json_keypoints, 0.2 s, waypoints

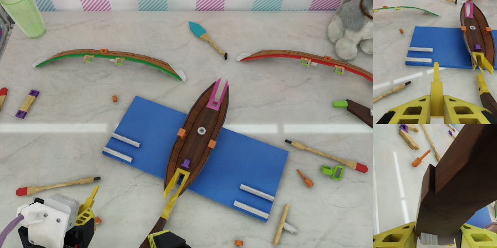R 85 85 70, 65 66 -37, 66 -26 70, 32. L 126 192 169, 82 -29 -49, -33 -94 0, 10. Camera 12 2 714, 46 3 -89, 1 -100 -2
{"right": {"points": [6.9, 5.8, 115.2, 68.1, 91.6, 52.1, 102.9, 77.7, 88.8]}, "left": {"points": [27.7, 226.2, 227.5, 121.5, 177.4, 168.7, 131.4, 205.8, 168.6]}}

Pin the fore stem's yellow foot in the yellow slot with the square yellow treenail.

{"right": {"points": [14.2, 3.4, 121.6, 84.8, 86.5, 70.6, 98.2, 81.1, 84.4]}, "left": {"points": [27.7, 226.2, 227.5, 123.1, 182.2, 168.7, 129.7, 201.1, 168.6]}}
